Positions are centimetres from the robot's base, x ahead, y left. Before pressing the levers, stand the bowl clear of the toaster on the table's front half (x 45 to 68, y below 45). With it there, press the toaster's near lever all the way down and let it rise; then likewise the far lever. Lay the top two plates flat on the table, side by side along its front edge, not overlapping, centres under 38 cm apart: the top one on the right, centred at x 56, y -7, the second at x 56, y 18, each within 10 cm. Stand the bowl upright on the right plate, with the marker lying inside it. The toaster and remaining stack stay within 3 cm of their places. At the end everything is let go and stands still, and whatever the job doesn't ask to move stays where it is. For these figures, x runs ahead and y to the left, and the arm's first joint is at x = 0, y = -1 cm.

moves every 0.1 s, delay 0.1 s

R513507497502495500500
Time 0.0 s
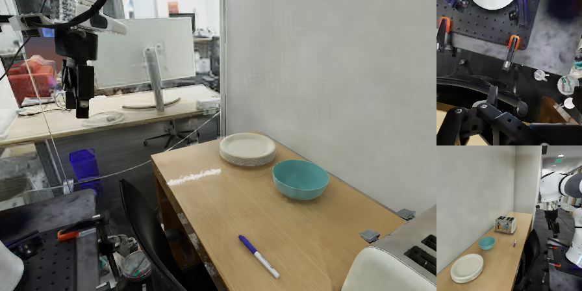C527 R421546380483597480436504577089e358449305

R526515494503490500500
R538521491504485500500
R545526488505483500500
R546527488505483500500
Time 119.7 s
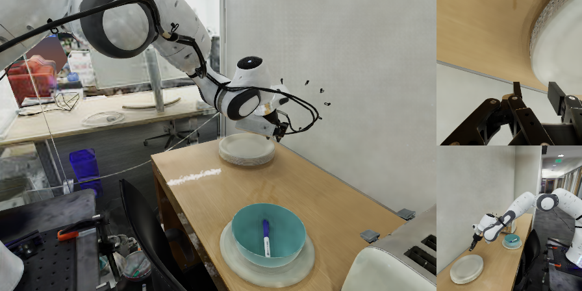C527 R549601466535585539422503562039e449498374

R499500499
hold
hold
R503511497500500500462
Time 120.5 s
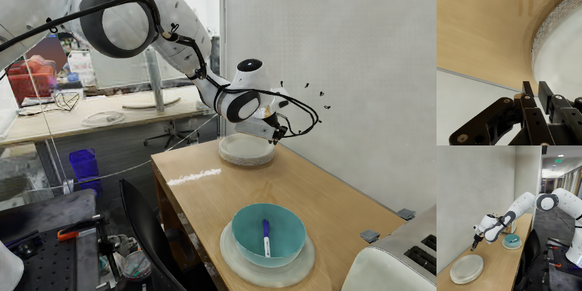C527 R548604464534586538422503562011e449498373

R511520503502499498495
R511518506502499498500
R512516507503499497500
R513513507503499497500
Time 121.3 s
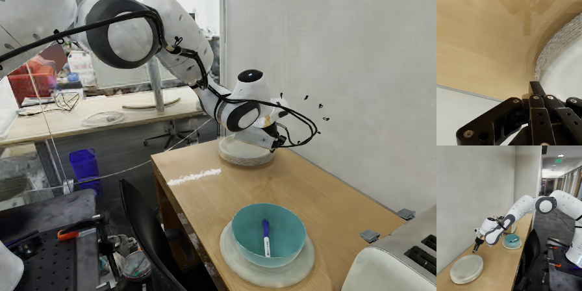C527 R548611462533587537422503563000e450502374

R512510508503499497500
R512507509503499497500
R511505508503499497500
R511504508503499497500
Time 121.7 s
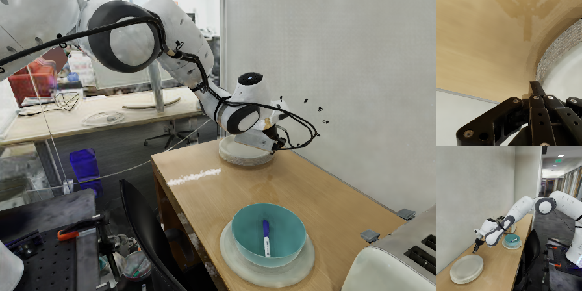C527 R548613462533587537422503563000e451504374

R510504508502499498500
R508502507502499498500
R507499506
R504497504
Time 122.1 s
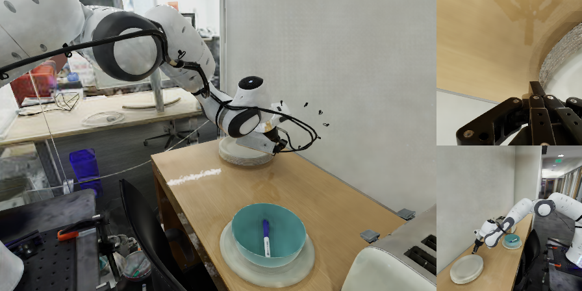C527 R550615464535586538422504563000e451507374

R502496501
R500497500
R498498499
R497500499
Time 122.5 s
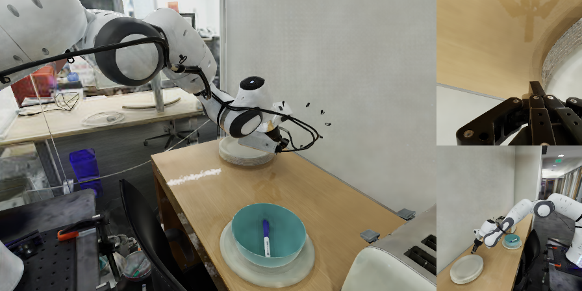C527 R552614465535585539422504562000e452509374

R497500499
R497500498
R497500498
R497500498
R497500498
R497500498
R497500498
R497499498
R498499498
R499498499
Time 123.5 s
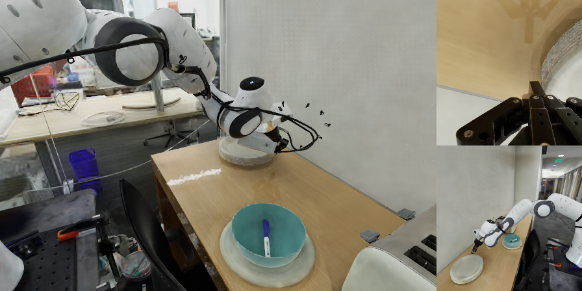C527 R551615465535585539422503562000e452509374

R499497499
R499497499
R499498499
hold
hold
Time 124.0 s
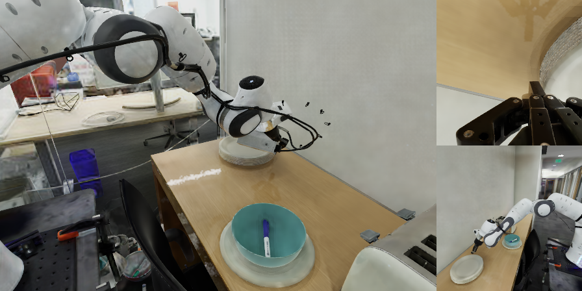C527 R551614465535585539422503562000e451508374

hold
hold
hold
hold
R501501500
R501502500
R501502500
R501502500
R501502500
R501502500
R501502500
R501502500
R501502500
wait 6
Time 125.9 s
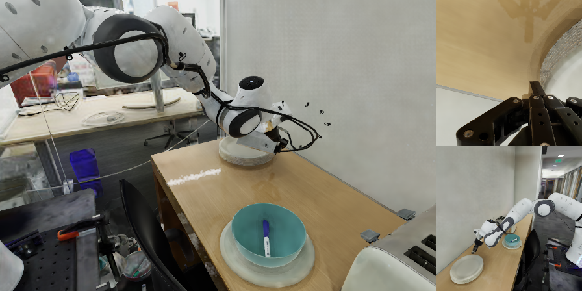C527 R551614464535585539422504562000e451508374

hold
R501499502
R501499502
R501499501
R502499501
R502499501
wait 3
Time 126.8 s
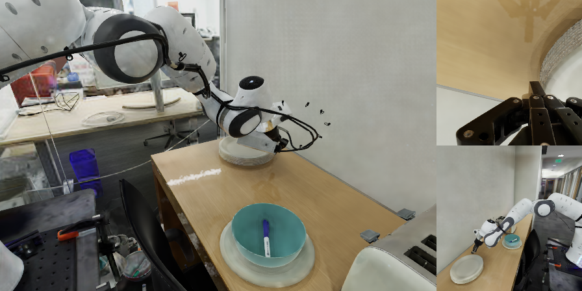C527 R551614464535585539422504562000e451508374

hold
hold
R500501500500500500538
R500500500500500500538
R500500500500500500535
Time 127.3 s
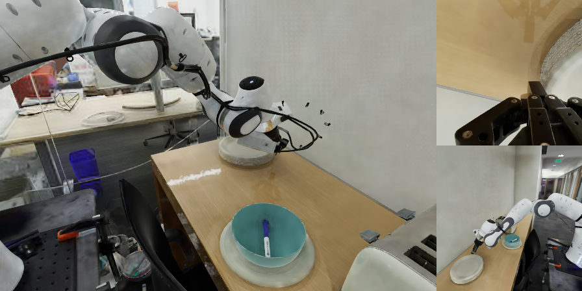C527 R551614464535585539422504562008e451508374

R500500500500500500525
R498501500500500501516
R498501500500500501507
R498501500
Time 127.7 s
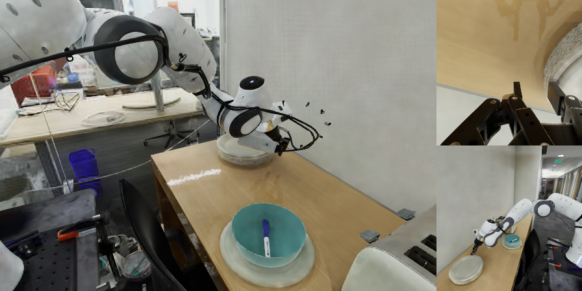C527 R551614464535585539422504562038e451508374

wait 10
R497500501
R496499502
R494499504
R493500505
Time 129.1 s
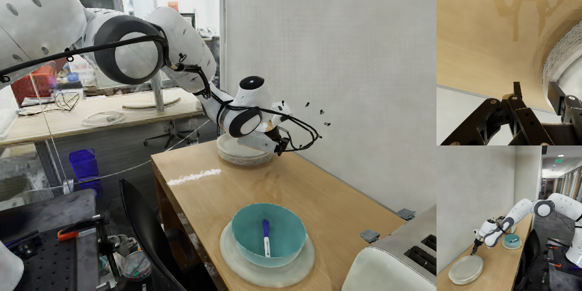C527 R551614465535585539422503562039e451508374

R491501505
R491501506
R491503505
R492503504
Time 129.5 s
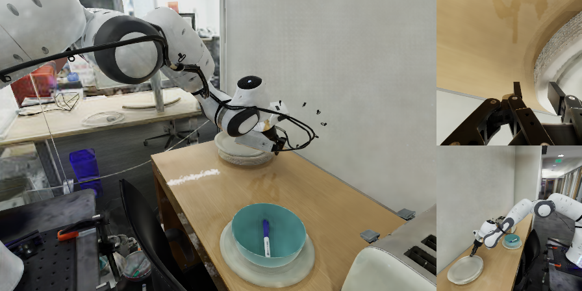C527 R548615467533586539422502562039e451508375

R493503504
R494502503
R498500501
R501498499
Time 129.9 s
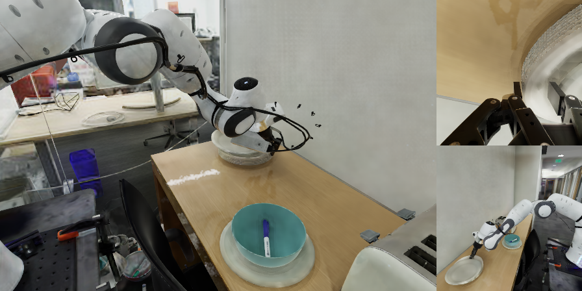C527 R545617469532586539421501562039e450509376

R504484497500501497500
R505470496500501497500
R497459498497499496500
R489450499494497495500
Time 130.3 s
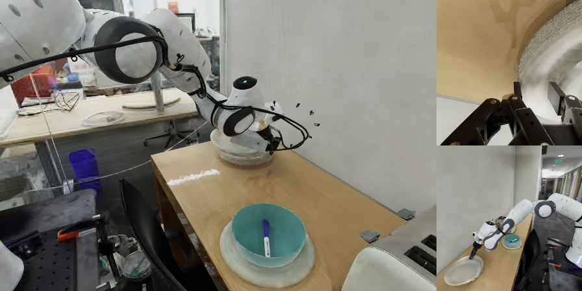C527 R545615470532586540421501561039e449508377

R472458500489494494500
R460468500485492493500
R462479497485493494500
R460484496484493494500
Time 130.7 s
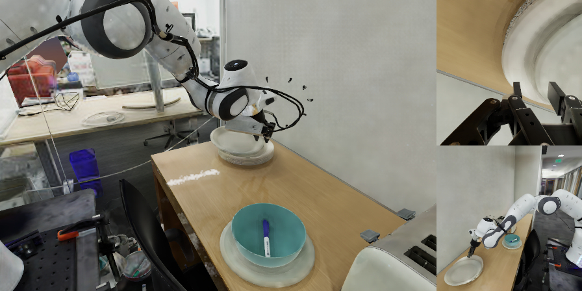C527 R538605475534587535417510555039e443499380

R461485494484493493500
R468485493486494493500
R466484495486493493500
R463482496485492493500
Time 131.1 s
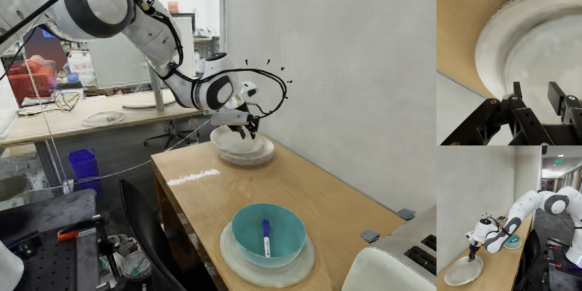C527 R526604478536590525414522546039e434494386

R469483496486493493500
R465481498486492493500
R463481499485492493500
R469482498487493493500
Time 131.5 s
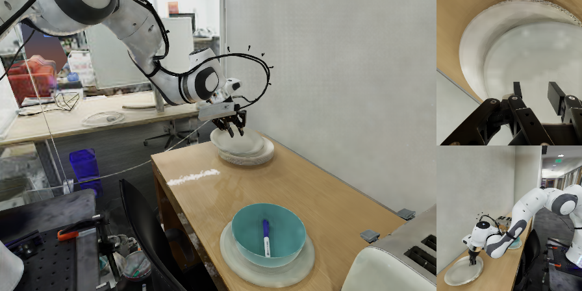C527 R515603480539591515412532534039e425490391

R466482500487492493500
R468482500487492493500
R470483500488492494500
R473483500490493494500
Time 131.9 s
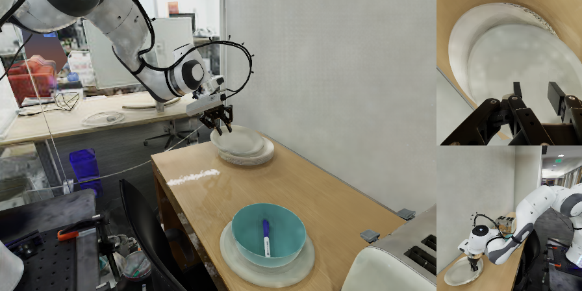C527 R504601482543590505411541522039e416488394

R479484499492494495500
R484485498493496495500
R488486497494496496500
R491486498495497496500
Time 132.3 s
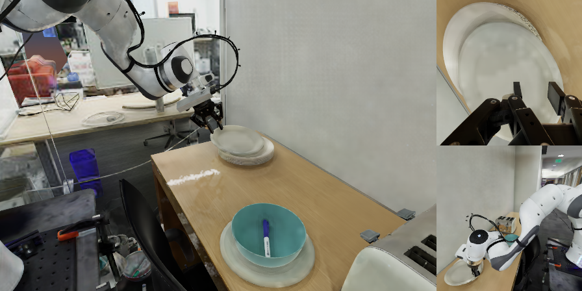C527 R496600484546589500412545512039e411487395

R493486499497497497500
R494486500497497497500
R494486500497497497500
R494486501497497497500
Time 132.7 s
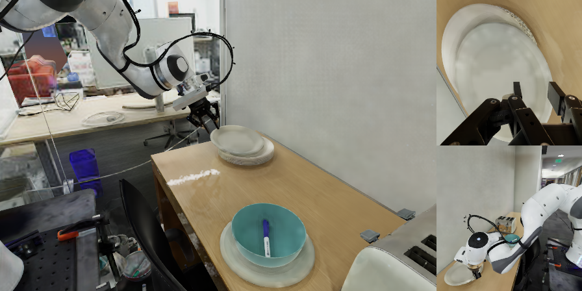C527 R493599484547588497412547508039e409487396

R495486501498498497500
R498486501499498497500
R501486501500499497500
R502487500
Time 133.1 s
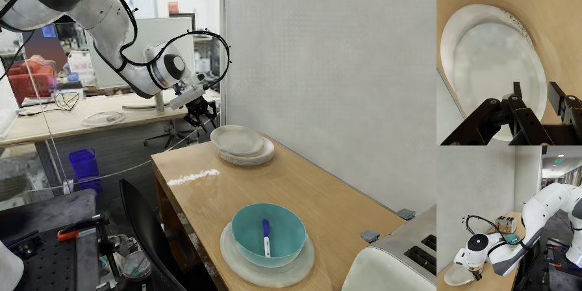C527 R491599484548588495412548506039e407487396

R503487500
R502488500
R501489500
R499493499
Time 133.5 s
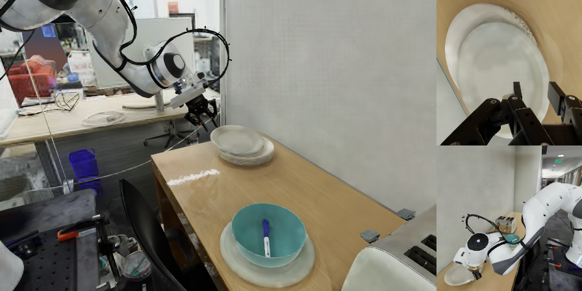C527 R492597485549587496413549505039e407486396

R498497498
R498501497
R499502497
R500502498
